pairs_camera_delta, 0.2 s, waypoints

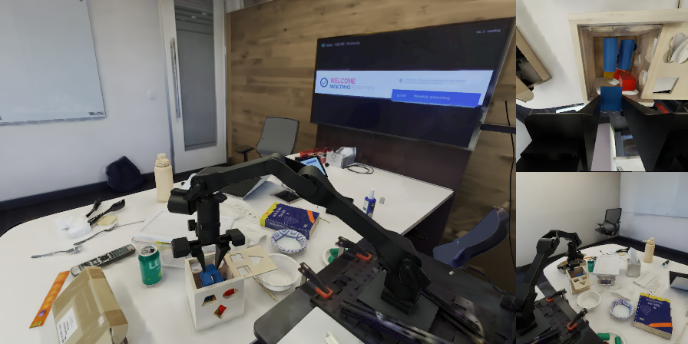R -131 258 678, -2 98 19, 91 -6 41, 26. Camera 659, 4 -94 -35

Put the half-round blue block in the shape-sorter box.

position x=+0 y=+25 z=+9 rotation rx=+0.5 ry=+0.7 rz=-2.1 grip=-6
